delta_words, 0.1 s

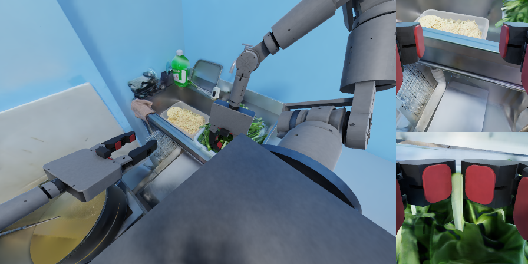R 130 605 376, -6 99 -11, -83 1 55, 2. L -254 468 348, 39 42 82, 90 1 -43, 106. Base. Head -42 50. Camera 856, 0 76 65, 100 0 0

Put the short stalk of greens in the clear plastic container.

R up 9 tipaway 0 close 2 L tipaway 0 close 1 B500500500 E501500
